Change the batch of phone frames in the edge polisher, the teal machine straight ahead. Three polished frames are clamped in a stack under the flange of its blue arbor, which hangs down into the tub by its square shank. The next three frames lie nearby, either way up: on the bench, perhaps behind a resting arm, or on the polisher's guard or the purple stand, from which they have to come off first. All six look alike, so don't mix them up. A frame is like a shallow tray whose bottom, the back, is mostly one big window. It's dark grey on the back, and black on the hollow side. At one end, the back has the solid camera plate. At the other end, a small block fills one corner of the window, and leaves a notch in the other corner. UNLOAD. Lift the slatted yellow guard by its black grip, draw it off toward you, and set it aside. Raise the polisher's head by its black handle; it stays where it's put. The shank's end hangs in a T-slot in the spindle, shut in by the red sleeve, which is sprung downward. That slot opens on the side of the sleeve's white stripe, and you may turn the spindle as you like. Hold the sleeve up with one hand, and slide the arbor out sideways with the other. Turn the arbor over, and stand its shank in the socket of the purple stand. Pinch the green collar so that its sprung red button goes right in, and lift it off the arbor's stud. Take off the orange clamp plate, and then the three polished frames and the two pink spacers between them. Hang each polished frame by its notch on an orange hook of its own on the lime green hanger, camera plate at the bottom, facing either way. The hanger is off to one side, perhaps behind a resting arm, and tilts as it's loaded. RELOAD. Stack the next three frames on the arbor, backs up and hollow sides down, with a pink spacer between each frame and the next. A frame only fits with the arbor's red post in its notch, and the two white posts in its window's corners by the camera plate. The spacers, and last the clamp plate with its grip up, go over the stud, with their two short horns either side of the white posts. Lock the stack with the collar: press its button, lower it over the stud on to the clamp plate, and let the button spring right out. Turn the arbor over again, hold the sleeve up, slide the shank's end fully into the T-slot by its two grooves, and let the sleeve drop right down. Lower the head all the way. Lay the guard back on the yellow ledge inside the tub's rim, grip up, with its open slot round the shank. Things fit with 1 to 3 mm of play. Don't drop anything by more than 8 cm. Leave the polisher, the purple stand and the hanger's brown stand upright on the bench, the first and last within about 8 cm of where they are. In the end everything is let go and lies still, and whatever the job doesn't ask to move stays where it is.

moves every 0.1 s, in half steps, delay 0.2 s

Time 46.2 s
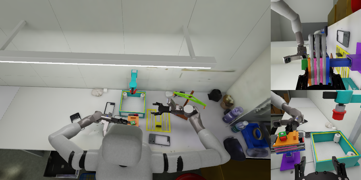C555 R537756382408532520521498598070e618718292 L494770357597500476500600499050e380739321

R523510485498494494500 Le499484512
R519508487498494496500 Le499484512
R518506491498496496500
R516506491
